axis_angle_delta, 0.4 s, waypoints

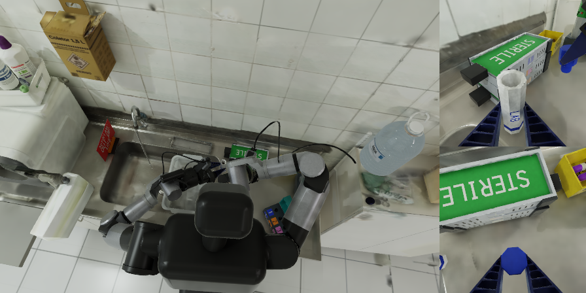R 360 -137 97, 47 -24 -85, -37 -93 6, 27. L 397 -16 77, 51 -82 -26, -85 -52 0, 28. Camera -109 -14 1239, 47 1 -88, 5 -100 1

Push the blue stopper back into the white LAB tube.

right position: 2.6 7.5 5.4; rotation: 0.09 -0.11 0.99 36.5; gripper: 1.4
left position: 0.0 0.0 0.0; rotation: -0.83 -0.47 -0.31 0.1; gripper: 1.4
